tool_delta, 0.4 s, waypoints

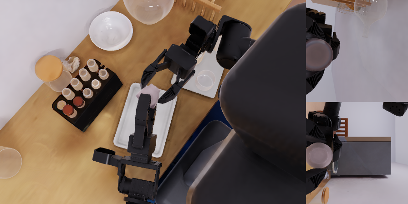R -3 685 201, -62 -17 -77, -78 -2 63, 50. L -11 688 191, 12 -29 95, -21 -94 -26, 54. Camera 951, 0 97 25, 100 0 0

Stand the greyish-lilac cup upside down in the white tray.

R500500500500500500488 L500500500500500500492
